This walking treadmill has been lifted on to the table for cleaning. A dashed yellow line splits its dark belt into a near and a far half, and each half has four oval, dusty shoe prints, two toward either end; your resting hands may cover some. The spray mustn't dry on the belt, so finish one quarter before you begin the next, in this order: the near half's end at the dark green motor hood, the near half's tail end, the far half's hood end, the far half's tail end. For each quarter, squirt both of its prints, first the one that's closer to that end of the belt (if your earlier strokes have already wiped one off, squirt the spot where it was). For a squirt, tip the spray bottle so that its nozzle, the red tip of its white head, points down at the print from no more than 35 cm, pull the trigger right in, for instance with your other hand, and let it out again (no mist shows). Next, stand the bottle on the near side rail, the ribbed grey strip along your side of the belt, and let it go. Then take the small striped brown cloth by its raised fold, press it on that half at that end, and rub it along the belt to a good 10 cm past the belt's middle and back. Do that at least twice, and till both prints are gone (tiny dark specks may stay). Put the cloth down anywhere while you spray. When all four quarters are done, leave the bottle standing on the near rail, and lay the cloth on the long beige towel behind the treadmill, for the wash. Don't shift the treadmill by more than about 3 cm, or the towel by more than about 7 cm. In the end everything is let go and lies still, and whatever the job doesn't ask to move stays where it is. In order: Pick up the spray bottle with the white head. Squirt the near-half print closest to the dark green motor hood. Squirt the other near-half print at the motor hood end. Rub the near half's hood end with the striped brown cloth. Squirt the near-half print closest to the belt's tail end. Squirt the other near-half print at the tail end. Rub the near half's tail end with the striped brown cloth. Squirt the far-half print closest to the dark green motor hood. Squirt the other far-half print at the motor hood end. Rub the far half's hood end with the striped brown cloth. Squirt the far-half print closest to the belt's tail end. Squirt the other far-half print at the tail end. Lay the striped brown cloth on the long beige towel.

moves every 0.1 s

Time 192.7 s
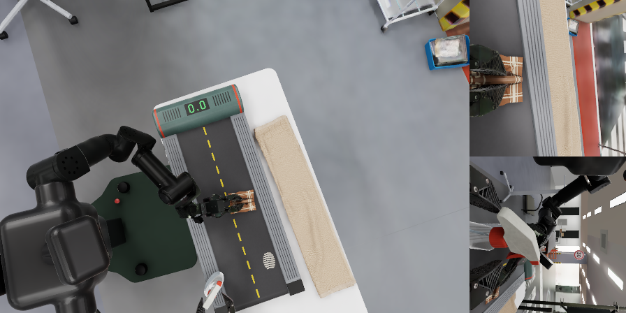C584 R479807165475505597597500525070e435753096 L511850241581558510513500401012e398807294

L510501463500503501490
L511501464500503500490e514503472
L510501463
L510502464500502501490
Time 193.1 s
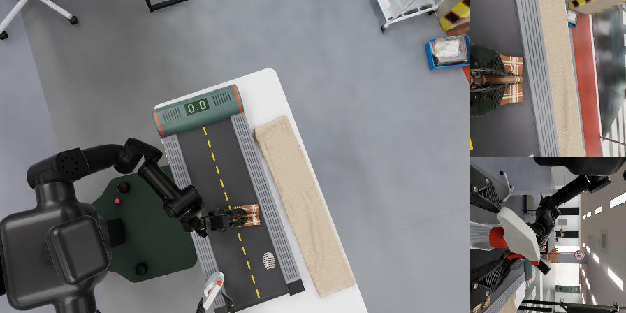C584 R479807165475505597597500525070e435753096 L515850226581558508510499400012e404807283

L510501464501503501490
L509501467
L506502479
L505501483500502500490e512493493
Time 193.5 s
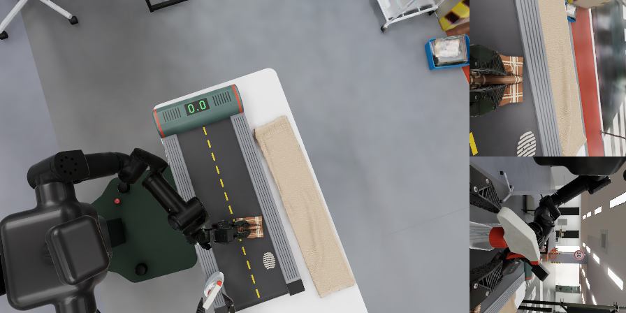C584 R479807165475505597597500525070e435753096 L519850215581559506507500400012e409806274

L505501483e514491495
L505501483
L504501485
L503501489
